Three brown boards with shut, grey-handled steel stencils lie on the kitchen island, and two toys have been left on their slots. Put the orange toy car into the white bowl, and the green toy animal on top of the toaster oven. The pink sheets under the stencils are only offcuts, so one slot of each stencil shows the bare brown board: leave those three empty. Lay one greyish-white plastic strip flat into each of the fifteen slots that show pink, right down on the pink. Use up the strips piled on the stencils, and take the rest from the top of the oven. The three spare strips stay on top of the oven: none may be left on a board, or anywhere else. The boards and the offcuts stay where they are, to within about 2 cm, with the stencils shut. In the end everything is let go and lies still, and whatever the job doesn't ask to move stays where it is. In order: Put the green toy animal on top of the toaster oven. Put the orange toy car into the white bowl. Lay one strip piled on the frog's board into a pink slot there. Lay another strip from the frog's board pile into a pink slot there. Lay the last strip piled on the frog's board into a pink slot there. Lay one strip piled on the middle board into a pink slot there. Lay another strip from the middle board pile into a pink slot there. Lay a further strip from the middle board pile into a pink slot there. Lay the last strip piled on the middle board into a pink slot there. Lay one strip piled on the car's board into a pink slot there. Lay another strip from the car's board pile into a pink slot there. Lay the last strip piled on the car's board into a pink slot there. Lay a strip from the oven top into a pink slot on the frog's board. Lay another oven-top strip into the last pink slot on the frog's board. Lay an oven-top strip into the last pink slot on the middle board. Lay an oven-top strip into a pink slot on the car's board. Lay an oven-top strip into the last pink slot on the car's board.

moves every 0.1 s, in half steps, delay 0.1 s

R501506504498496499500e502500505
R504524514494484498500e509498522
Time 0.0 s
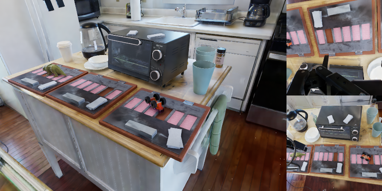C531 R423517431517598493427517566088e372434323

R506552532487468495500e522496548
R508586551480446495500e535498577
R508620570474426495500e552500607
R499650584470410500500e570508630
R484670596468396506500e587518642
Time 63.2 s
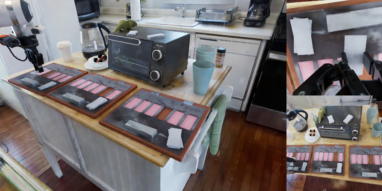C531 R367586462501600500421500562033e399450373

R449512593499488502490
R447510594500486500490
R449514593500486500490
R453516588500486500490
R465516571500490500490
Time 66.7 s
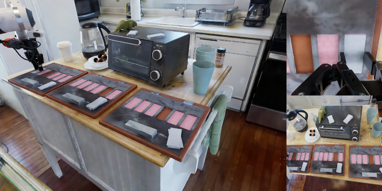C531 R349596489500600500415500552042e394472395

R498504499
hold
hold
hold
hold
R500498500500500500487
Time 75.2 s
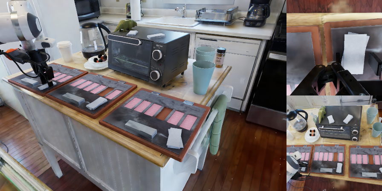C531 R384596440500600500418500557050e402445364

R498500495
hold
hold
hold
hold
R500496500
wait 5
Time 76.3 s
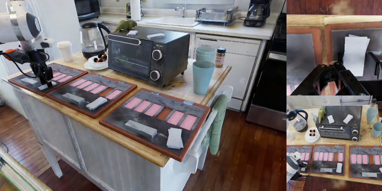C531 R383596440500600500417501556047e401445364

hold
hold
hold
R500502500501502503482
R501502498501502503482
R501502498501502503484
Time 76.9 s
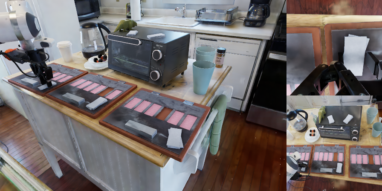C531 R383595440501600500417501556041e401445364

R498502499501500503494
R496502499
R494502498
R494502500
R496502501
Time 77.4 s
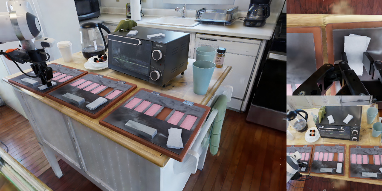C531 R384595440500600500417501556033e401445364

hold
hold
hold
R497486501500500500467
R497470503
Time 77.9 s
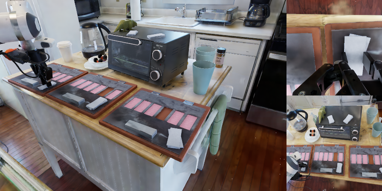C531 R383595440500600500417500556033e401444364

R485456526
R479446548
R485454544498498493490
R477464560498498495490
R471476573496498494490
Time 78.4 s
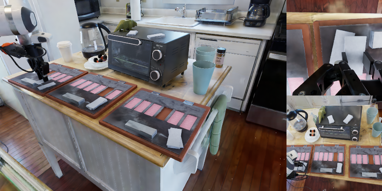C531 R379590444498600502417497556033e400443363

R460484586495498496490
R450494597
R450504603
R454512605495502496490
R457516606495502496490
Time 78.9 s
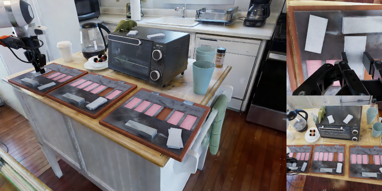C531 R370585457498600502415498553033e399446368

R459518607495502496490
R463522603495502496490
R469526597496504494490
R478528581496504494490
R487536568496506492490
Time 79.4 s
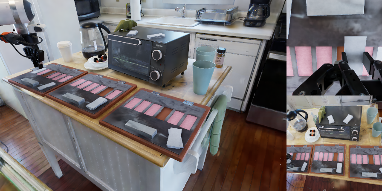C531 R361585472497600502414496551033e400454379

R496540556496506492490
R501542547497506490490
R503540541495506490490
R505536535495506490490
R509532530497506490490
